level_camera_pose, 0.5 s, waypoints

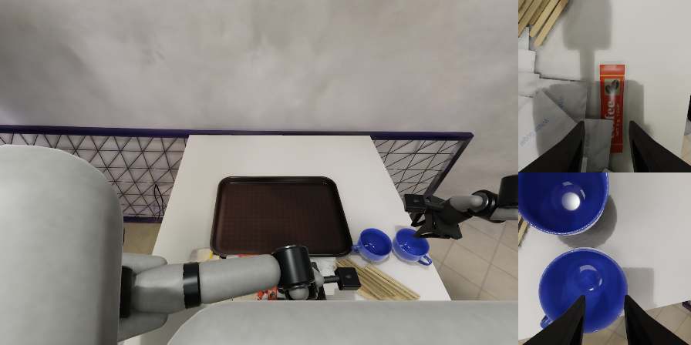R 428 600 371, -29 95 13, 21 -7 98, 32. L 131 650 208, 31 95 0, 7 -3 -100, 37. Base. Camera 696, 0 72 70, 100 0 0
R607650343471595513521493598032 L533662302531595500507497400037 B500500500

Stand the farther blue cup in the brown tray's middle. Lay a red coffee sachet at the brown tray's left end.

R608652328449584519527494596031 L533662302531595500507497400038 B500500499
